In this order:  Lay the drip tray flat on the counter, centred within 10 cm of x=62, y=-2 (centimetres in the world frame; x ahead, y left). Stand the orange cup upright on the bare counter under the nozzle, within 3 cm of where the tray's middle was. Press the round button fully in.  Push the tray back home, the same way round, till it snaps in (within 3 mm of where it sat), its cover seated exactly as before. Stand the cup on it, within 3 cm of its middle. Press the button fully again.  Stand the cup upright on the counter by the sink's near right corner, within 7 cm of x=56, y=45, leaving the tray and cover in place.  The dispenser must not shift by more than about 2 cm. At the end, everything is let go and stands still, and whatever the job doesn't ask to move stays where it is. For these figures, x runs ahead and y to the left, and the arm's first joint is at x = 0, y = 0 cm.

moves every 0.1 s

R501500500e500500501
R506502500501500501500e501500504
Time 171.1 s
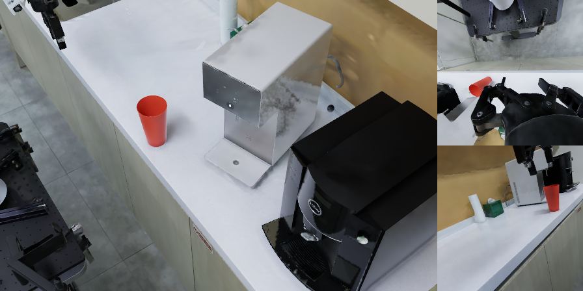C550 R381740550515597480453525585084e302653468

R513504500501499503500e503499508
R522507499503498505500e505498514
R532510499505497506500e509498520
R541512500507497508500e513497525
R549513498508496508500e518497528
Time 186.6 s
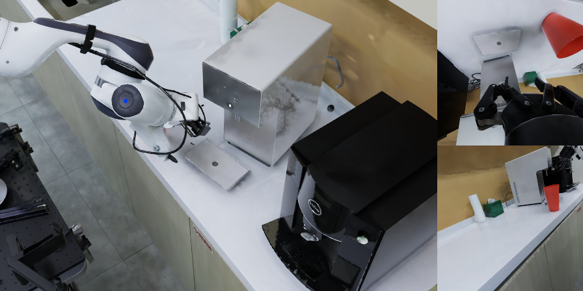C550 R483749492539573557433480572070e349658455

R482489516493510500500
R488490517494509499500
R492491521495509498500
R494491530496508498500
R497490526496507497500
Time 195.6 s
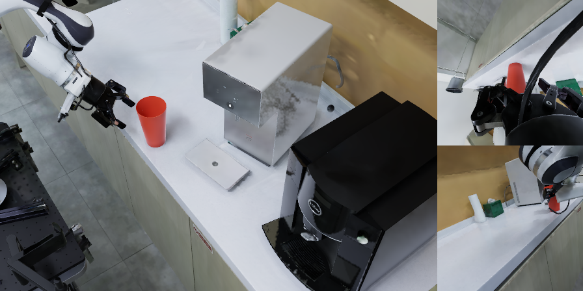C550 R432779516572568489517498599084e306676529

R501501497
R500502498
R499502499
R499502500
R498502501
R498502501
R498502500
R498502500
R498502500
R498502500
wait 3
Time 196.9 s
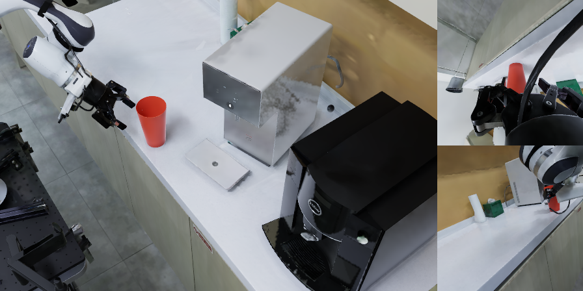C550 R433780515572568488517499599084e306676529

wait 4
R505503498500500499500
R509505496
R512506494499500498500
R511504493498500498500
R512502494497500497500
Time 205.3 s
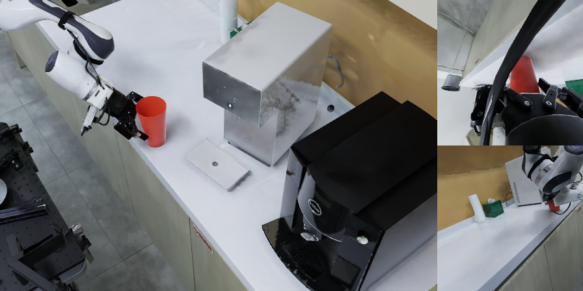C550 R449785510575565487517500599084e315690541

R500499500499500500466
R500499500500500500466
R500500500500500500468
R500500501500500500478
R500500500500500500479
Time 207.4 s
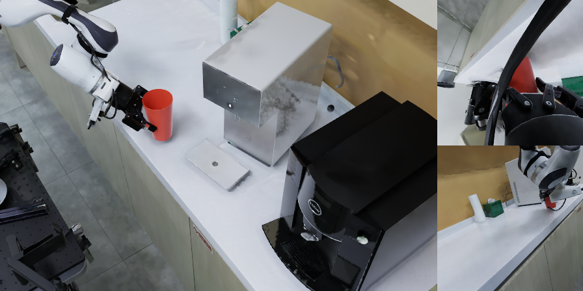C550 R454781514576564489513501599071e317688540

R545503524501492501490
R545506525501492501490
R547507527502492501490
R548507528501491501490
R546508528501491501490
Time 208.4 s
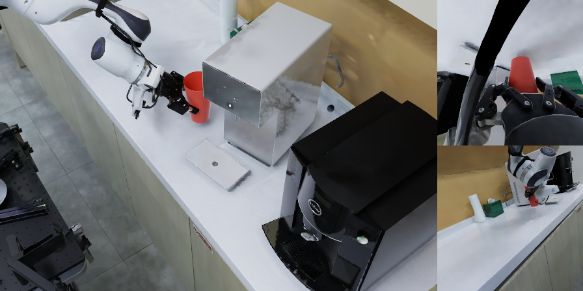C550 R483778531577564505493501600071e339690539

R539514523501495501490
R532516519501496501490
R527518516501497501490
R523520514501497501490
R520520512
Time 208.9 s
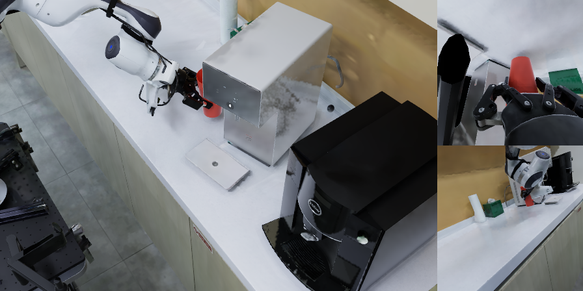C550 R492778536577564509487501599071e345694539

R517520510
R514522507
R511523506
R509525505
R508526504
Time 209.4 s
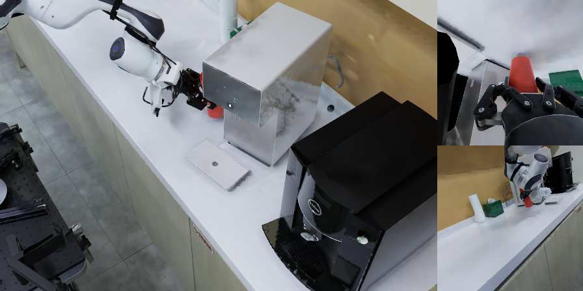C550 R494780537577564509486502599071e347697540

R507524504502500502490
R507521504503500502490
R507519504503500502490
R507516504503500502490
R507515504504501501490
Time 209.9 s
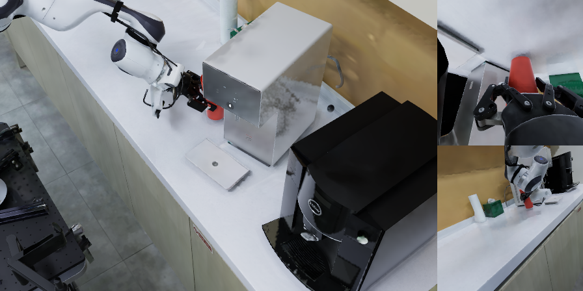C550 R494782538576564509486503599071e347699541

R507515504504501501490
R506514502
R505511501
R503506501
R500503501
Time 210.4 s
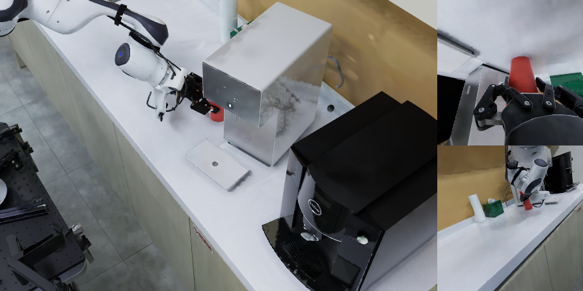C550 R497785538576564510486500599071e349702541

R498503500
R497503500
R497503500
R498502500500500501514
R499501500500500500513
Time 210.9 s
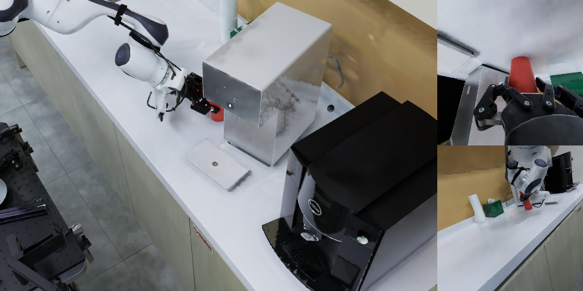C550 R497785538576564511487499599073e349702542

R494498499500500500513
R490495498500500500507
R477486496
R464479494
R462478494
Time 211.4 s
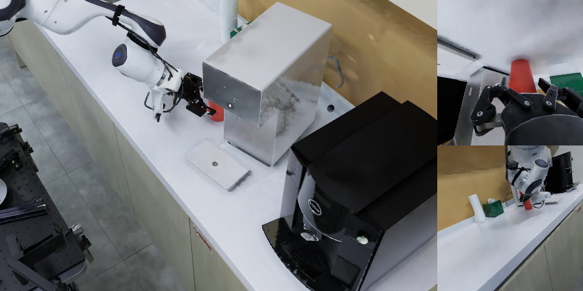C550 R494785538576564510488499599084e346701542

R454476491501494502500
R449475486503490505500
R455479484504490505500
R452479481507488507500
R449481480509485509500
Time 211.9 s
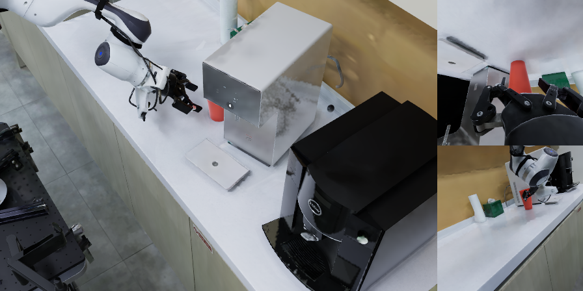C550 R482779535574565517481496598084e336692540

R445482478511481511500
R442484477512479512500
R439487477512477513500
R438490479513477513500
R438493480513477513500
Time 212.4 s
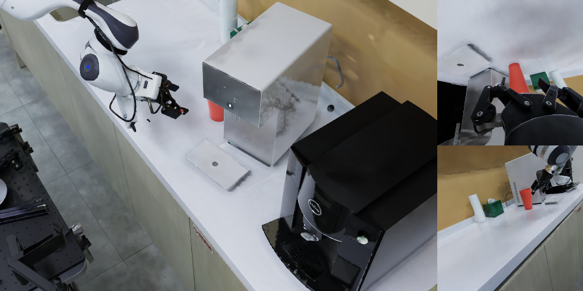C550 R470771526561569538462483591084e333673525

R439495481513477512500
R443498478513477511500
R446500475513478509500
R452503470513480507500
R457504465512481505500
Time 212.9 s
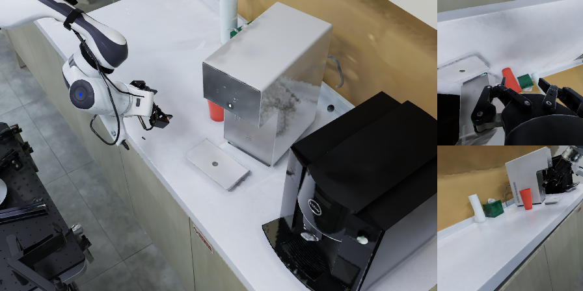C550 R457765514544567560446467577084e333659504

R464507473509485504500
R469508472508486502500
R473509469507487501500
R475509467506487501500
R480508461506488499500
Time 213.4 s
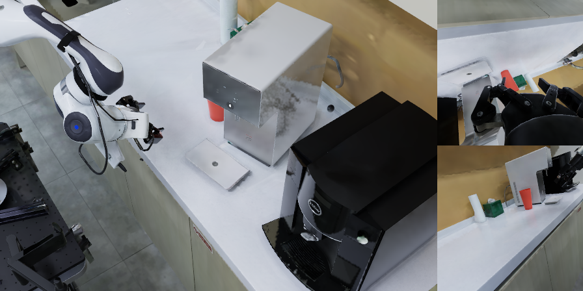C550 R451764500536563569438461568084e336655490

R484507459507489498500
R488505465507490497500
R496506468506490497500
R503507470505491496500
R513509472502491496500
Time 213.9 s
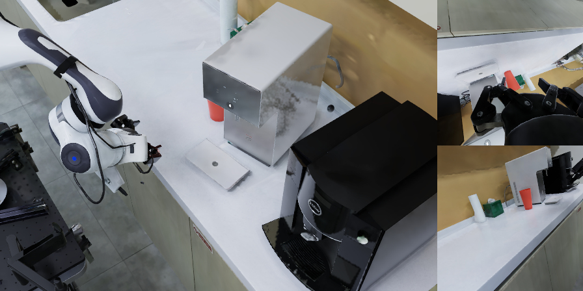C550 R451764485532560573432461562084e340654472

R521512473500493495500
R530516478498494496500
R536519484497495497500
R528519495498496499500
R532522501496497500500
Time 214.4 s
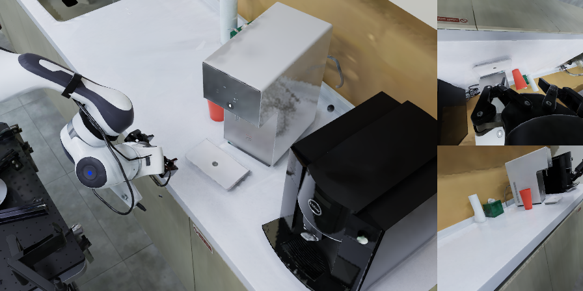C550 R462764474534562571428468562084e344658450

R534525503493498500500
R533525503492498501500
R536526504491498501500
R539528502490499501500
R536529501491499500500
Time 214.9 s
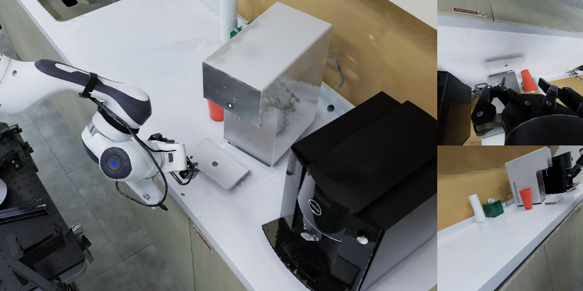C550 R477767471535569563428477566084e352663443

R536530502491499500500
R533531502492499501500
R530531501492499501500
R526530503493498501500
R521530504494498501500
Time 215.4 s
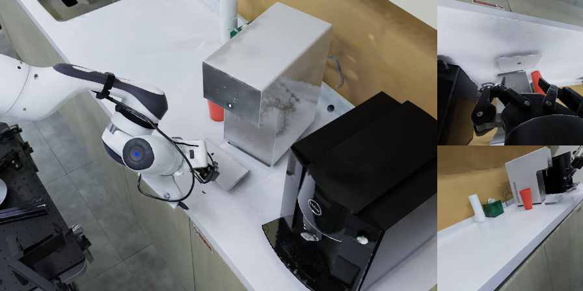C550 R489769469538574556429485568084e360668441

R516529504495498502500
R512529505495498502500
R509528505495498502500
R507528506495498502500
R506528506496498502500
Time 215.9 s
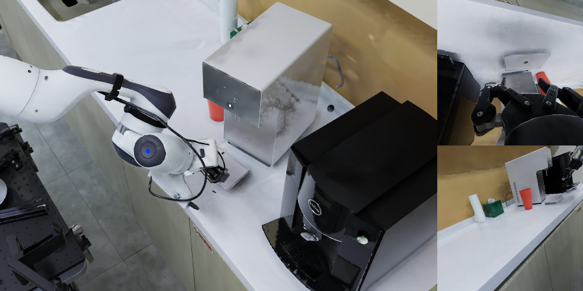C550 R495770468538576553429488569084e365671441

R505529506496499502500
R504529506496499502500
R501529507497498503500
R499528508497498503500
R497527508497498503500
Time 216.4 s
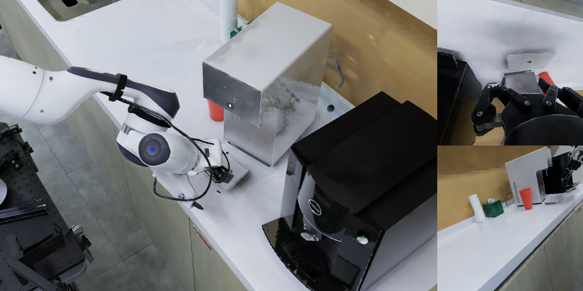C550 R498771467539577551429490570084e367673441

R495527508498498503500
R494527508498497503500
R494527508498497503500
R495524508498498502500
R497517506
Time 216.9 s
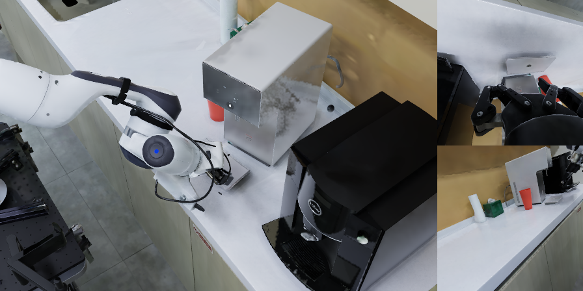C550 R497777469537578551428489569084e368674441

R498508503
R497501500
R497497498
R497497498
R496497498
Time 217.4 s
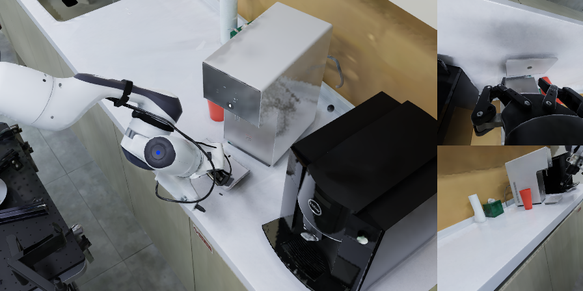C550 R498778470537578551428489569084e370675440

R496497498
R496497498
R496498499
R496499499
R497500500
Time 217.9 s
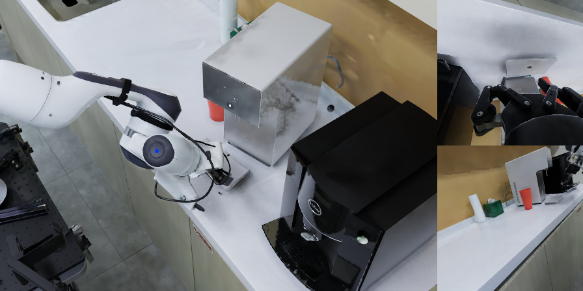C550 R497778469537579550428490569084e369675441

R498500501
hold
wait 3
R507509505502500500500
R513518508
R518526512504500501500
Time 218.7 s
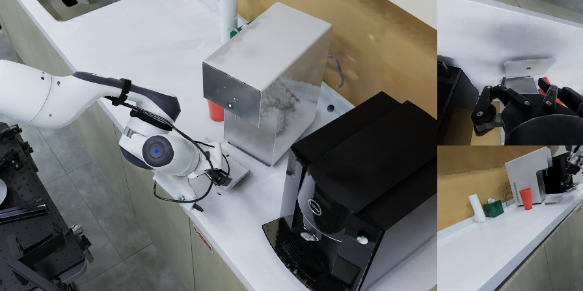C550 R496779470536579550428489569084e369675441

R523531513504500500500
R528531512504500499500
R528527509503500499500
R527523506
R525519504
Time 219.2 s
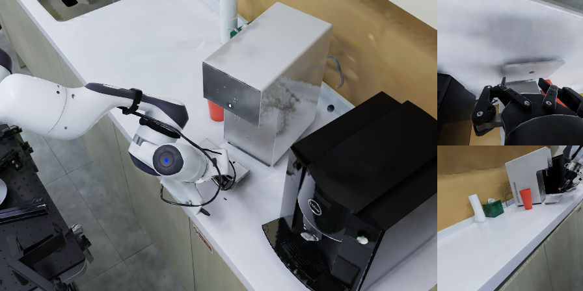C550 R500787474535577553428486568084e375681439

R523516504502501499500
R521514504
R519514503
R519515503
R518516503
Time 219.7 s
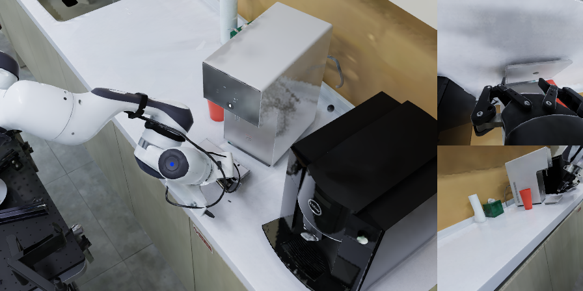C550 R503790475535577554428485568084e378684438

R517514503
R515512502
R514510501
R513508500
R512508499
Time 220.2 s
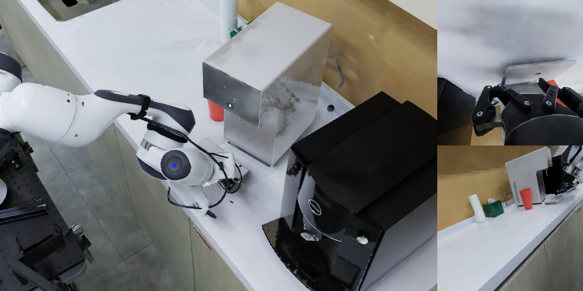C550 R504791476535576554428485568084e379686438

R512508500
R510508500
R508506501
R505503500
R502500500
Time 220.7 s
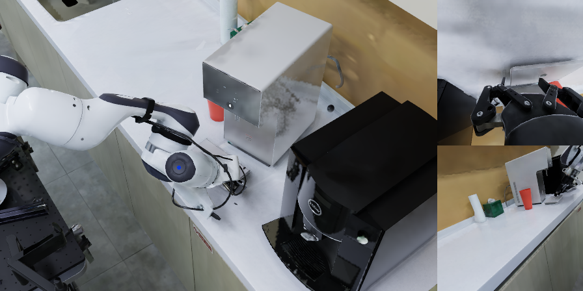C550 R507794476536576554429485568084e381689439

hold
R498498499
R498498500
R497499500
R497499500
R497499500
R497499500
R497499500
R497499500
R497499500
R497499500
R497499500
R497499500
R497499500
R497500500
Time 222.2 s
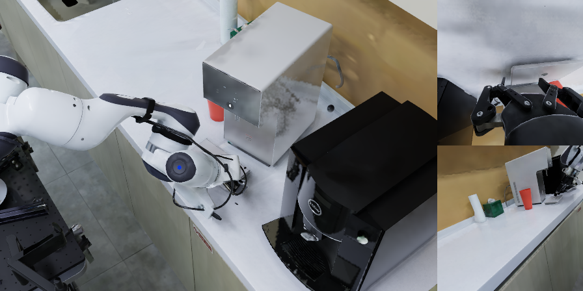C550 R507793476536576554429485568084e381689439

R497500500
hold
hold
hold
hold
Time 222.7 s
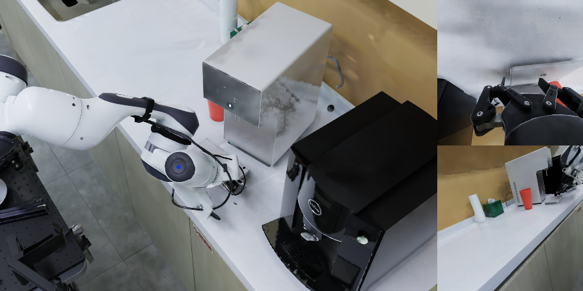C550 R507793475536576554429485568084e381689439

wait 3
R499502503
R497504504
R496505505
R496504506
R496502507
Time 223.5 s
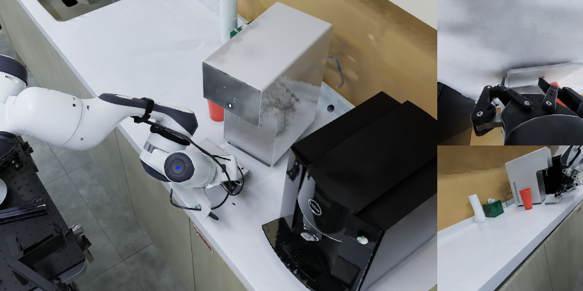C550 R505795477535577554428484568084e381689439

R496500507
R497499505
R499498503
R500498501
R501498501
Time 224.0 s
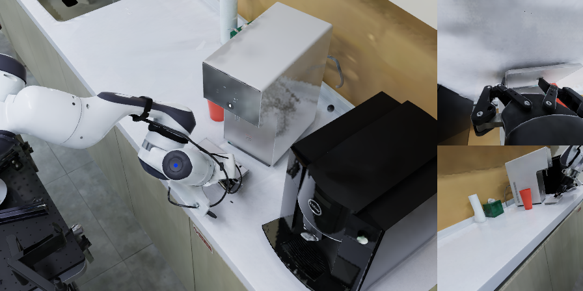C550 R504795478534577554428485568084e380688439

R501499501
R502499501
R502499501
R502499501
hold
hold
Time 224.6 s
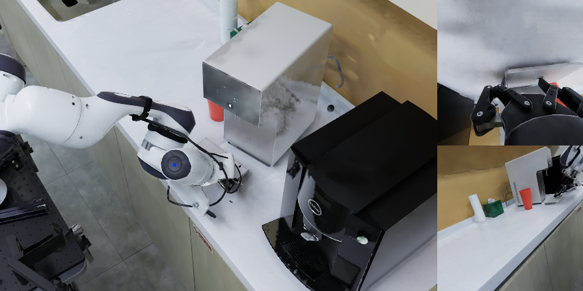C550 R504795478536577554429485569084e380688439

hold
hold
hold
R500502500
R500504500
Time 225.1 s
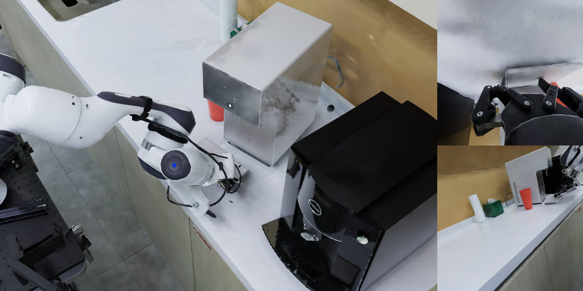C550 R504795478536576554429485569084e380688439

R500506500
R500508501
R501509501
R501510501
R502511501
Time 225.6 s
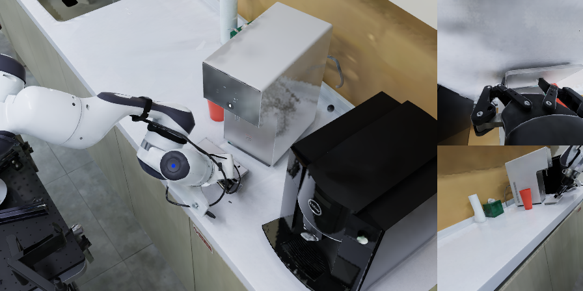C550 R504796478536576554429485569084e380688439

R502512501
R502512501
R502512501
R502512501
R502512501
R501511500
R500500500
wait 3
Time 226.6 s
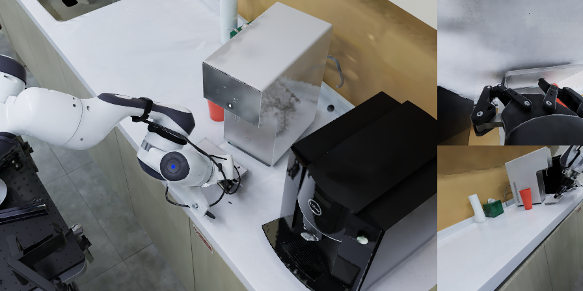C550 R504796478536576554429485569084e381688438

R500501500500500500487
R500502500500500500487
R500502500500500500489
R499503500500500500491
R499503500500500500491
R499503500500500500491
R499503500
R499503500
R499503500
R499503500
R498498499
R497493499
R491491505
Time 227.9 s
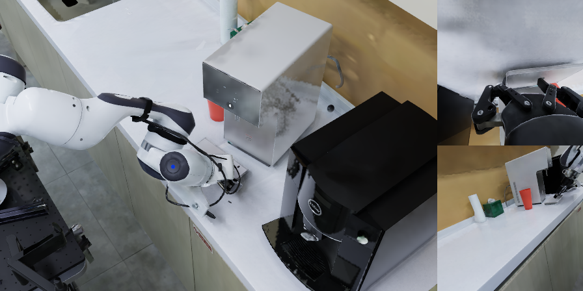C550 R504796478537576554429485569080e380688438

R485490511
R476490521500501500490
R467491529499502501490
R468490527
R465490529498502501490
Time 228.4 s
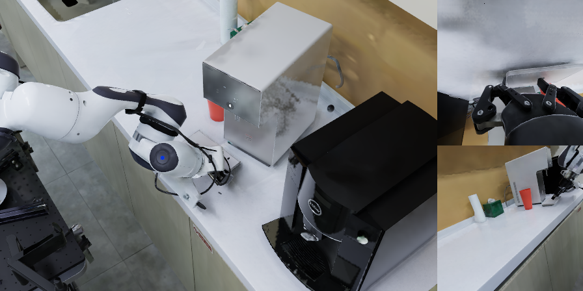C550 R498796486538575554430485570080e378685439

R463490529
R467491526
R467490528499502501490
R467490530
R471490527
